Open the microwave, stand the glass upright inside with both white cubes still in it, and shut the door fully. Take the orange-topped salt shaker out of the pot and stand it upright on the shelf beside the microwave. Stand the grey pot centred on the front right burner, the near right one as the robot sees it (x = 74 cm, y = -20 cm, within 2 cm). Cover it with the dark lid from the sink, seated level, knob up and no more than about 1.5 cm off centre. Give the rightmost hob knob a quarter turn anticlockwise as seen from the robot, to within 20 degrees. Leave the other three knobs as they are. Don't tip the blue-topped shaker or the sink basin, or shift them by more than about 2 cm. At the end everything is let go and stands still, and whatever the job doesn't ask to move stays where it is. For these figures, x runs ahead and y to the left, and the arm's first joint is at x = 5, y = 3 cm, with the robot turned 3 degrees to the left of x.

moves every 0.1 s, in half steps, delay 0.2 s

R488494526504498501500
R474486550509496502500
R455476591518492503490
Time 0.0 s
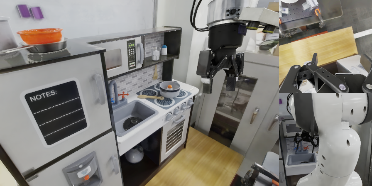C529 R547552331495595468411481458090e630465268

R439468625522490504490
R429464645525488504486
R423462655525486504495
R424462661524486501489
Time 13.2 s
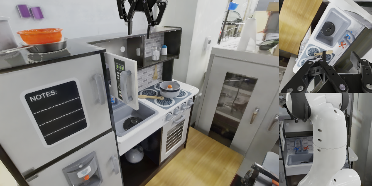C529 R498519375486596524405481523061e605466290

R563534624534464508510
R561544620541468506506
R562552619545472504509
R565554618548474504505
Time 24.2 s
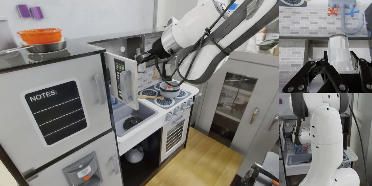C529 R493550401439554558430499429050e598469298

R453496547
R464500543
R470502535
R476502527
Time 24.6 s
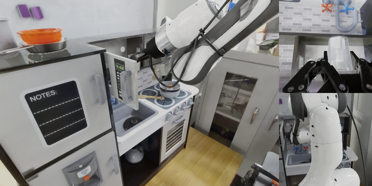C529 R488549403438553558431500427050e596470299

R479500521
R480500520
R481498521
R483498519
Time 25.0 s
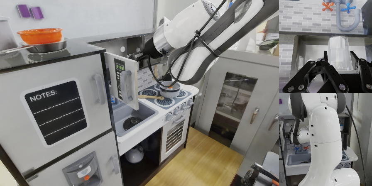C529 R487549404438553558431500427050e595471301

R488500516
R493502510
hold
hold
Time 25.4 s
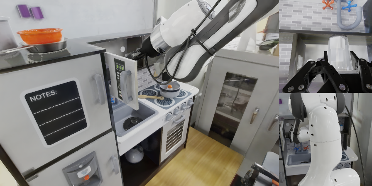C529 R485549407439553558431500428050e593471302

R504498495
R504498495
R504498495
R491498508
R477498520
R457500540
R439504559
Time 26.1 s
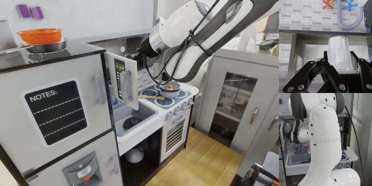C529 R484549407439554558431500427050e592473304

R436508564
R434510566
R439510559
R445508551
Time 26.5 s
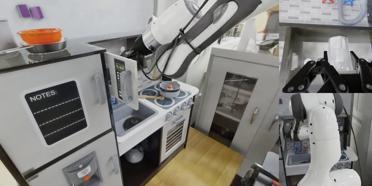C529 R477549414439554558431500428050e588475308

R455506541
R464512533
R473516525
R478520519
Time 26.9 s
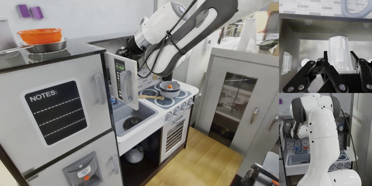C529 R471549420439554558431500428050e584479312

R481522515
R483518512
R488518509
R491520505
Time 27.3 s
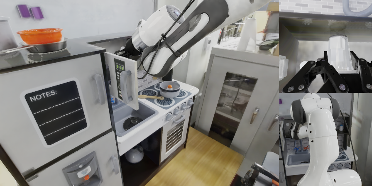C529 R469552422439554558431500428050e582482315

R492516504
R493512502
R493506502
R493504502
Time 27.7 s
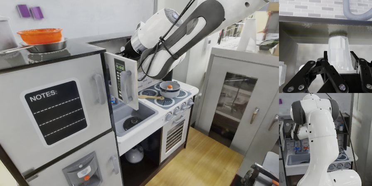C529 R469554422439555558431500428050e581483315

R493504502
R493504502
R493504502
R496504502
R497504500
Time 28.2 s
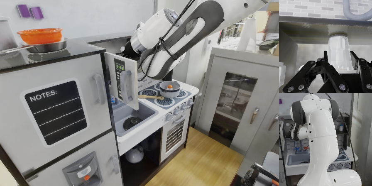C529 R469554423439554558431500428050e581483316

hold
hold
hold
hold
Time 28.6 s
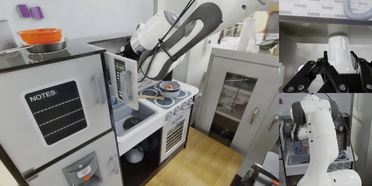C529 R468554423438553558431500427050e580484316

hold
R501502498501500498521
R501502498501500498521
R501502498501500498521
R501500498500500500514
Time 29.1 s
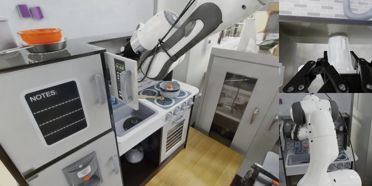C529 R468554423439553558431500427057e580484316

R502494501502500501505
R503490502
R503490502
R503492500
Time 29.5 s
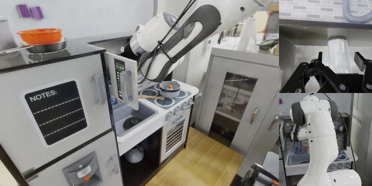C529 R468555423439553558431500427070e580484316

R501494498
R501496498
R501496498
R502496497
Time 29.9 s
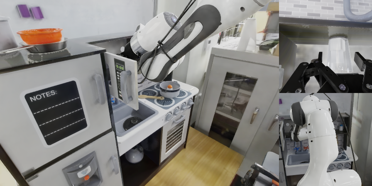C529 R468555423438553558431500427070e580484316

R519492482498500499500
R536488467497500498500
R557484446495500494500
R575482429493500492500
R583482418492500491500
R575488426493500492500
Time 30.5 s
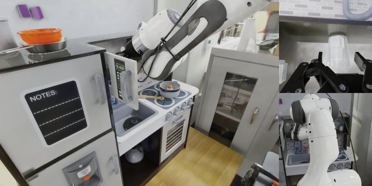C529 R472552420439553558431500428070e583480313

R581472411490498487494
R588456396485498483494
R577424387480494477482
R564394380476492472487
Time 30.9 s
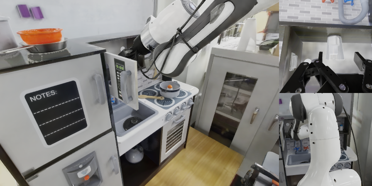C529 R480547411440557557431499428064e592473304

R549374381476488469475
R539366387476488469484
R522382383479484471473
R504400377481482473481
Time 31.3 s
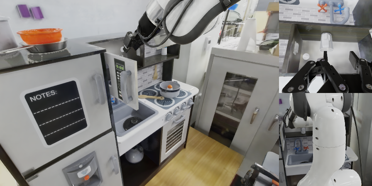C529 R487529395446570548433499426043e606466291

R483442381486478479483
R473476388489478484492
R467500399493478487494
R475512425495482491500
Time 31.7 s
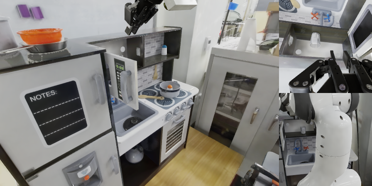C529 R486515375450578537440500420017e614464283

R476512426496482492493
R478510420496482492493
R475508408496480492493
R482506418496482492500
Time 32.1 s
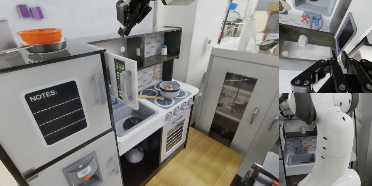C529 R482516366450580533445500417013e615464281

R483508417496482492494
R486508413496482492494
R482510405496480492495
R487510419498482493500
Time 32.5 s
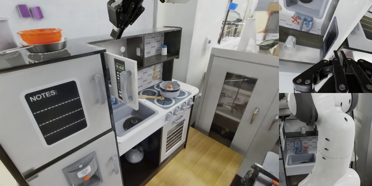C529 R478516354450582528451500413004e615464279

R491532427496484492500
R494556435497486490500
R497564445496488489490
R512574474496494492496
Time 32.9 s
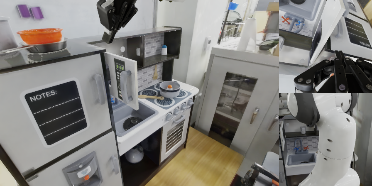C529 R475519343450583524457500410004e616464278

R526578505496500495496
R527564518
R541542539500506500500
R553520553502510504500
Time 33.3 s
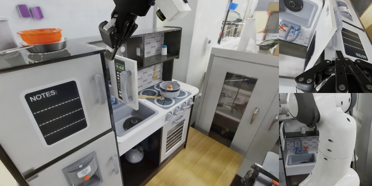C529 R477529341453586522458500409000e616464278

R564506562504512505500
R570502569505514506500
R573500572505514506500
R569502574505514506500
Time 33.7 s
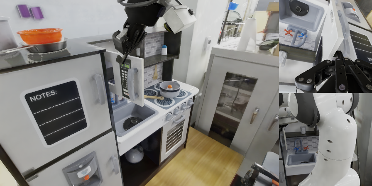C529 R484531350453585525451499413000e618464278

R561502578506514505500
R553502582506514505500
R547504584508514506500
R539504591509514505500
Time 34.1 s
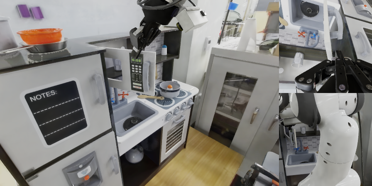C529 R493531361453583530444498417000e621464277

R532504596509514505500
R526506598508512503500
R513508601508512503500
R503506608509512502500
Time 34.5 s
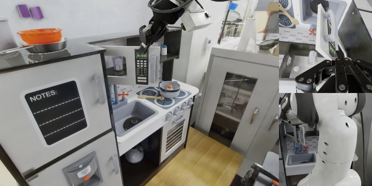C529 R500530375453580537436498423000e620464279

R493504611509510502500
R481502614509510502500
R474502616509510502500
R468502614509508502500
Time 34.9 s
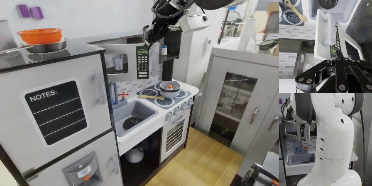C529 R501531389454578542431498427000e615464284

R461502613508508503500
R455502607508506503500
R454502599508506503500
R459502579506504502500
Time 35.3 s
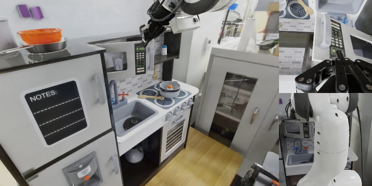C529 R498531402454576546429499430000e609465291

R463504568506502502500
R466502557
R470502552
R472502546
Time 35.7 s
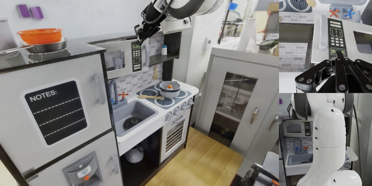C529 R494531410453575548428499431000e603467296

R475502542
R479502537503500500500
R482504534
R483504532
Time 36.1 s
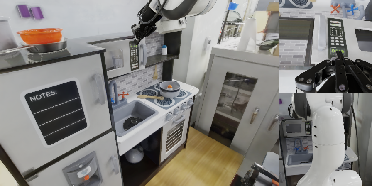C529 R491531413453574548427499431000e601468299

R483504532
R484504528
R487506523
R490506520
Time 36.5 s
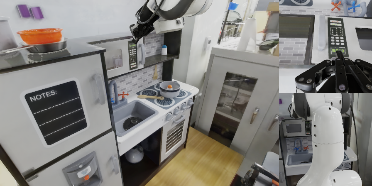C529 R490530416453573549427499432000e599469300

R492506517
R493506515
R495506514
R496506512
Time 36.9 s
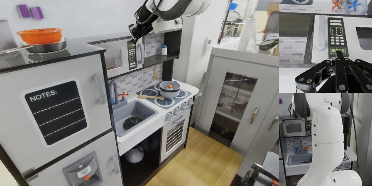C529 R489530417453573549427499432000e598470301

R495506509
R496502505
R496502505
R513504490
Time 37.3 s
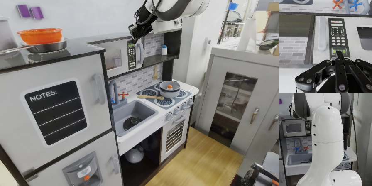C529 R489531418453574549427499432000e598470302

R528508476500500497500
R567522453496502495514
R602534430493504492500
R623560451495510494514
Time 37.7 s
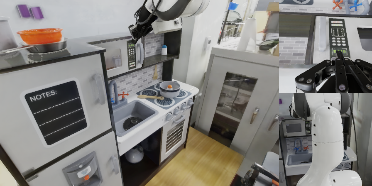C529 R490532417454574549427500432002e599469301

R631578480496514495505
R626594516497518498515
R615606544498520499513
R603610557499520502524
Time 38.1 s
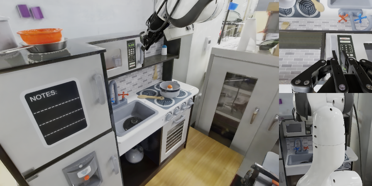C529 R506542417460578549423500436018e603468299

R592610564500520503515
R584614565502518504521
R580614564504518505514
R578618560506516505507
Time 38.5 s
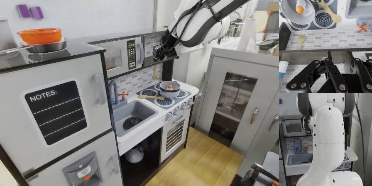C529 R521558428466578552417501444044e602470305

R574620557508516506500
R571618552510514507500
R566612546510514507500
R555596537510512507500
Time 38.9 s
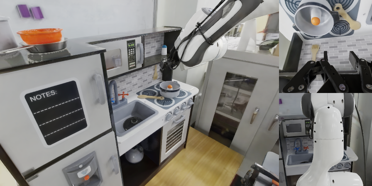C529 R533579440469576557412501452050e598477317

R545578530508510506500
R528552519508508506500
R519532515506506505500
R507510508505502504500
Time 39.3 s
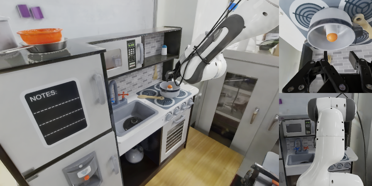C529 R541592445471574560410500456050e596482326

hold
R498488499
R499486494
R500488493
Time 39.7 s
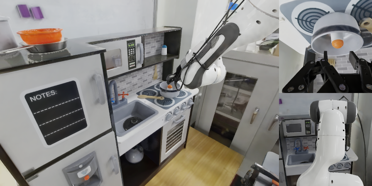C529 R541595446471573561410500457050e596485329

R502492491
R505494491
R505496491
R506498489
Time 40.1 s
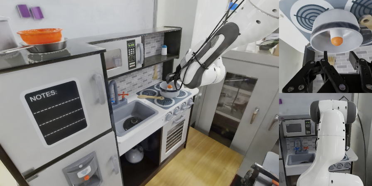C529 R541593447470572562410500457050e596485329

R506498489
R505498491
R502496494
R502496497
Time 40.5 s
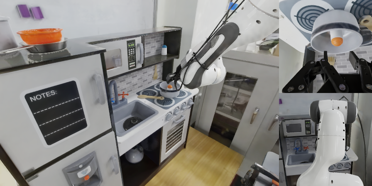C529 R541594446470572562410500457050e596484329

hold
hold
hold
hold
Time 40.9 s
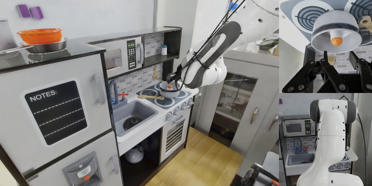C529 R542593445470572562410500457050e597484328

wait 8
R496514505
R494526508
R493540512
R491546518
R489540521
R486534527
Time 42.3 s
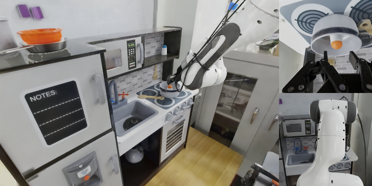C529 R542597444471574561410500457050e596485330

R486528527506500502500
R486524527506500502500
R486522527506500502500
R488516526506500502500
